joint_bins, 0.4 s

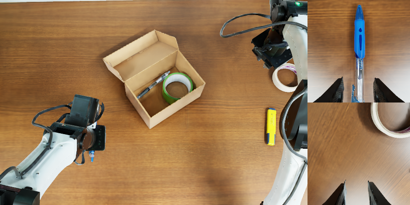R joints -6 131 116 -71 3 52, 460 -310 103, 7 -6 -100, -86 -50 -3, 23. L joints -14 85 37 -27 -4 -12, 263 194 35, 26 -1 -97, -2 -100 0, 31. Camera 30 33 916, 36 -2 -93, -3 -100 1

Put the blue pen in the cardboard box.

113 137 140 129 126 113 70 129 133 126 135 128 129 84
